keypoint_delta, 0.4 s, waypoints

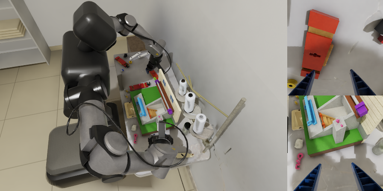R 88 892 385, 2 72 70, 100 -4 2, 52. L 53 1029 1012, -15 98 15, -69 1 -73, 58. Camera 1085, 0 80 59, 100 0 0

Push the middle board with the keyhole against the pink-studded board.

R500500500495500499504500500 L514506529488496540529497501
